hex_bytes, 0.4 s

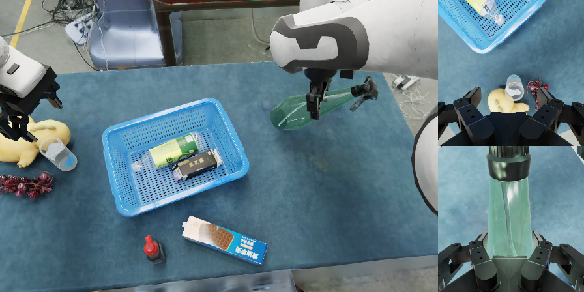R 269 604 440, 24 94 -23, -47 -10 -88, 64. L -383 529 340, 0 100 0, -34 0 -94, 85. Camera 766, 1 88 47, 100 -1 0

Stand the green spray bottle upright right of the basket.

90B9817F37E5B918D9B8B800800800800800800003
